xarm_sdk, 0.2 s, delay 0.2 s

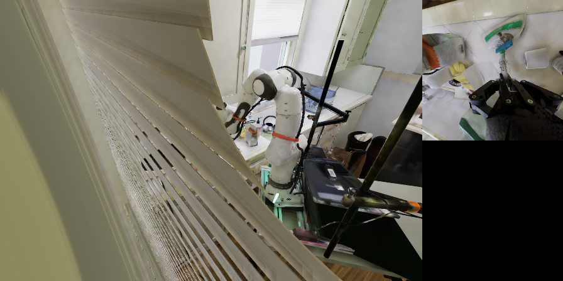R 375 -387 109, -3 -38 -93, 67 68 -30, 13. Camera 178 866 938, 20 -81 -56, -97 -24 0
arm.set_servo_cartesian([374.9, -387.3, 109.3, -161.9, 13.2, 139.9])
arm.set_gripper_position(123)

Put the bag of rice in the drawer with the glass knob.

arm.set_servo_cartesian([366.2, -382.3, 150.3, -161.5, 13.7, 140.0])
arm.set_gripper_position(2)
